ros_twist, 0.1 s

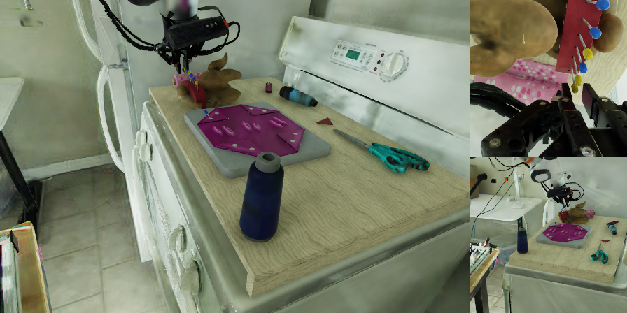R 562 335 153, 22 42 -88, -97 10 -20, 20. Camera 217 -372 348, 52 67 -53, 81 -59 5

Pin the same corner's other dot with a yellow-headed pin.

twist: {linear: {x: -0.009, y: 0.006, z: 0.006}, angular: {x: 0.02, y: 0.07, z: -0.17}}
gripper: {position: 0.019}
